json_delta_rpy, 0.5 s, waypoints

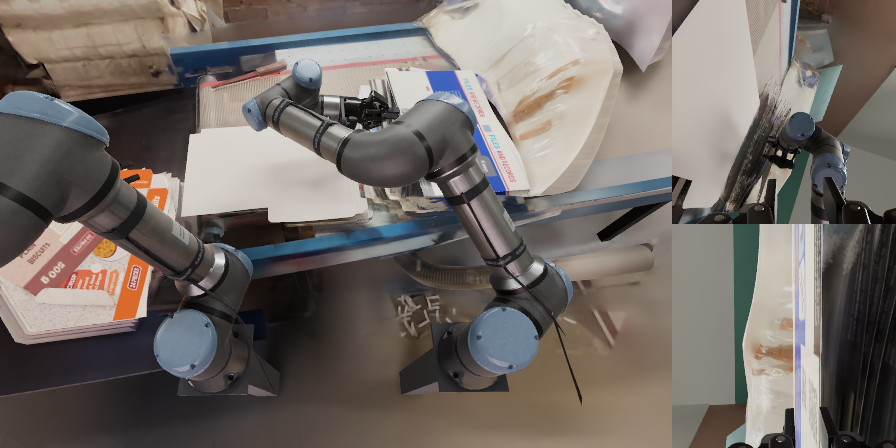R 661 -162 151, 6 -99 -16, -5 15 -99, 20. L 405 514 220, 57 -81 -15, 34 7 94, 35. Camera -130 19 941, 47 -1 -88, -1 -100 0

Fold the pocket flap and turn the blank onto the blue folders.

{"right": {"position": {"x": -3.6, "y": 45.8, "z": 19.1}, "rotation": {"roll": -0.2, "pitch": 0.0, "yaw": 0.0}}, "left": {"position": {"x": 0.0, "y": -0.1, "z": 0.0}}}
